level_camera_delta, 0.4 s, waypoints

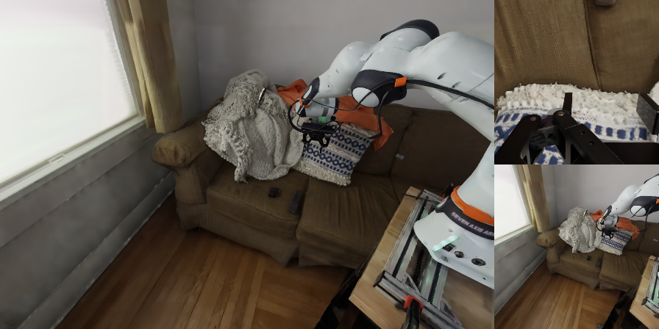R 410 576 918, 11 99 -11, -84 15 52, 66. Camera 795, 4 60 80, 100 -6 0

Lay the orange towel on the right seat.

R606334657560538496499
